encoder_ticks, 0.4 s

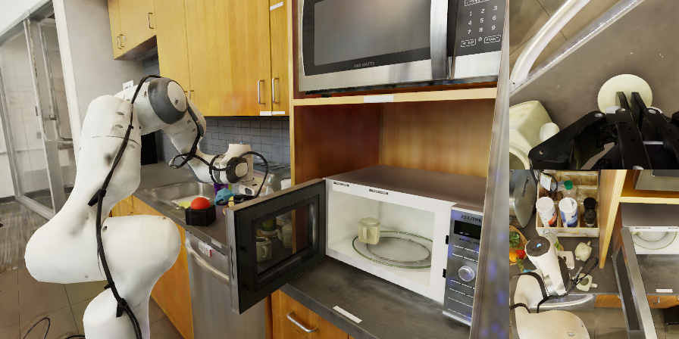R joints 49 29 -32 -109 17 134 57, 593 209 38, 3 -4 -100, 75 66 0, 10. Camera -231 -559 504, 74 65 -19, 65 -76 -4
2611,2376,1687,803,2240,3573,2702,10

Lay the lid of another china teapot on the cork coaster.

2608,2394,1687,818,2246,3574,2697,0
